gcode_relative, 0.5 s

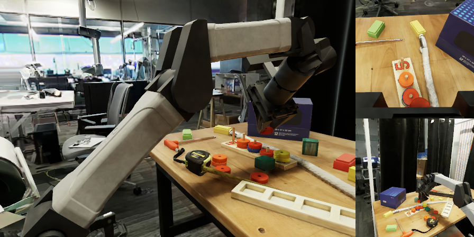R 522 32 82, 31 70 -64, 94 -31 12, 33. Camera 14 -326 234, 54 82 -20, 83 -55 -2

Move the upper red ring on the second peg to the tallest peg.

G91 G1 X0.9 Y58.7 Z-3.0 A-1.1 B-2.9 C3.9 S18.2
